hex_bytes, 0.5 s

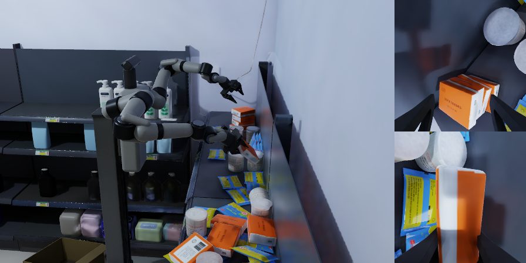R 202 637 1518, 72 60 34, 64 -77 1, 30. L 228 550 2048, 67 73 12, -63 65 -44, 59. Camera 788, 0 34 94, 100 0 0

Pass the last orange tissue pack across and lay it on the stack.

B7B8F491FA4DA488DDFFFB0C99770859FB747E4570
